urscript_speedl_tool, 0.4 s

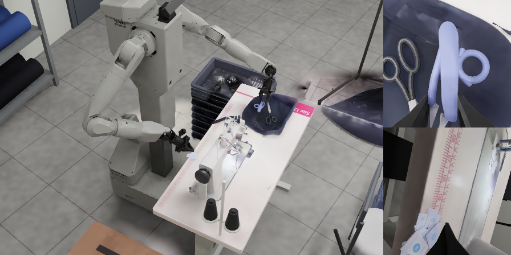R 5 2130 1894, 77 64 -4, 63 -77 -7, 0. L 458 2077 2250, -20 82 -54, -93 0 36, 29. Base. Camera 2166, 0 72 70, 100 0 0

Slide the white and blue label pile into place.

speedl(in_tool([-0.001, -0.053, 0.034, 0.03, -0.01, 0.01]), a=5) # right
rq_move(255) # right
speedl(in_tool([-0.053, 0.002, 0.071, -0.01, -0.03, -0.01]), a=5) # left
rq_move(255) # left
set_base([0.000, 0.000, 0.000])
